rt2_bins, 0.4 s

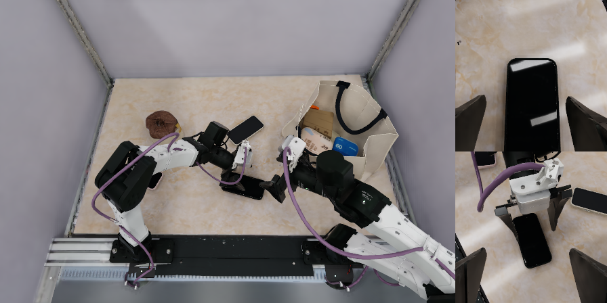R 172 -96 248, 52 79 -32, 83 -55 0, 86. L 235 -31 78, -24 -85 -47, -96 28 0, 86. Camera -163 -5 955, 49 4 -87, 1 -100 -4

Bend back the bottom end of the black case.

0 127 128 129 129 127 129 0 128 128 127 128 128 129 0
